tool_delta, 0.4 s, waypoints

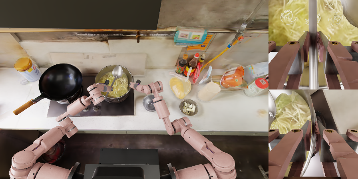R -17 1096 611, -28 80 52, 84 47 -27, 7. L -177 1086 590, 17 86 47, 94 0 -34, 12. Camera 1258, 0 88 47, 100 0 0

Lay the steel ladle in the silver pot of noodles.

R500500500500500500493 L497500504500499501488
